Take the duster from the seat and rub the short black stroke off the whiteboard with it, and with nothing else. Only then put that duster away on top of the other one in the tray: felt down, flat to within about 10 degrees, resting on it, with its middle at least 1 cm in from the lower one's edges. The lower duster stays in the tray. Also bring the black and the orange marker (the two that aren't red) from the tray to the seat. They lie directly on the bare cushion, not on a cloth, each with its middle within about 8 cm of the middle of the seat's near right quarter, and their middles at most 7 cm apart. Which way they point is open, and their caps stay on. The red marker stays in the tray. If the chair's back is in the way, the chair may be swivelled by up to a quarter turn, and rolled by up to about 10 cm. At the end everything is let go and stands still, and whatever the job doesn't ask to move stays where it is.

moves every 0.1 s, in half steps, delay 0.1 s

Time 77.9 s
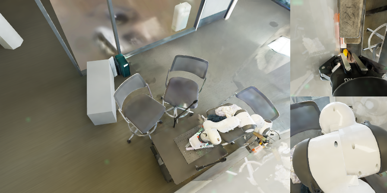C561 R834964346518586453466550580025e725841372

R500514500
R498514500
R496512501
R496512501
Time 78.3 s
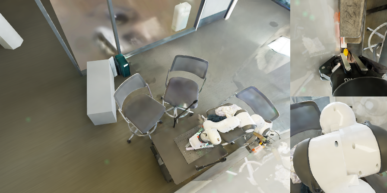C561 R834964346519587454466550580025e725841372

R496512501
R496512501
R496512501
R496512501
R496512501
R496512501
R496514501502500501475
R496514501502500501475
R496512501502500501477
R496510501502500501483
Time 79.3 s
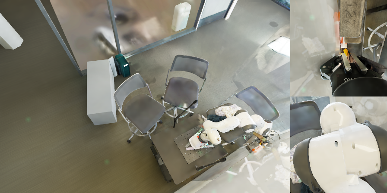C561 R834964346519587454466550580017e725841372

R496510501502500501483
R496510501500500502483
R496510501
R496510501
R496510501
R496510501
R494488510
R490466517
R482438529
R474412539
R452412555
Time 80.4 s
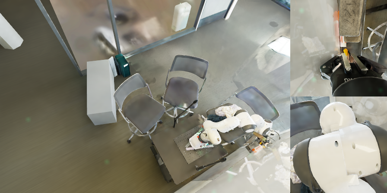C561 R835962348520587454466550580017e724840372

R430424566
R414446570503502503490
R397470566507504504490
R388482556510506506490
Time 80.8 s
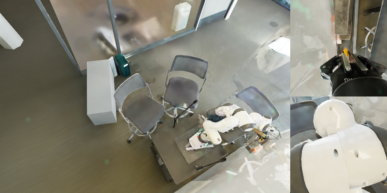C561 R829956358520587456464549580017e718835373

R391486545510506508490
R390496537516506508490
R387502534521508509490
R392506530522506507490
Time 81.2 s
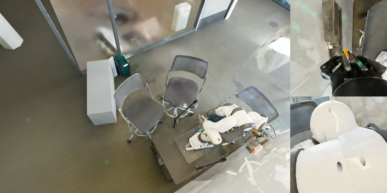C561 R817959364515590460464543583017e713832373

R392514528525504508490
R391518524527502508490
R394520522527502508490
R394522522522502507490
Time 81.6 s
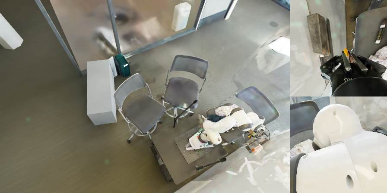C561 R805966367511595470464532588017e710829371

R397524525520502505490
R399524526518500506490
R402526530513500503490
R404528529511500502490
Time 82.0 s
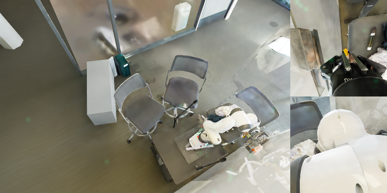C561 R793974370507597477463524590017e708828370

R408528528508502500490
R410530528
R412534527
R416536528
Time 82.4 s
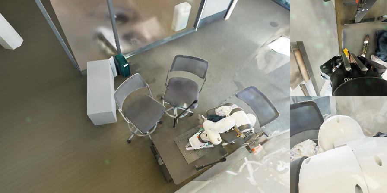C561 R781982374506598480463521590017e708829371

R418542526
R426542524
R433538520
R445530518
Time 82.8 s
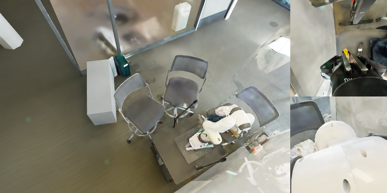C561 R770990377506598481462520590017e710830374

R462526511
R477522508
R489518505
R493514504
